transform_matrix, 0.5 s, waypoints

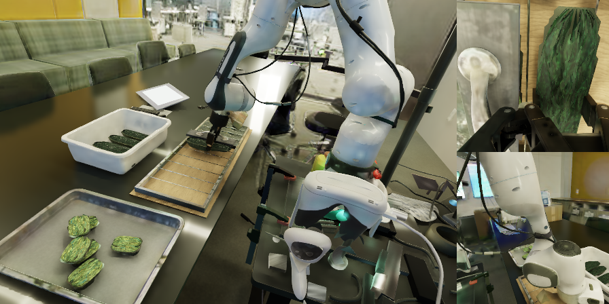R 505 -169 51, 18 3 -98, -14 99 0, 45. Camera 123 716 586, 28 -82 -50, -92 -38 12
matrix: -0.973 -0.144 0.182 0.505 -0.141 0.990 0.027 -0.169 -0.184 0.000 -0.983 0.051; gripper: 0.045

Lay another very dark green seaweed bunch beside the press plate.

matrix: -0.971 -0.145 0.191 0.514 -0.142 0.989 0.027 -0.172 -0.193 -0.001 -0.981 0.041; gripper: 0.005
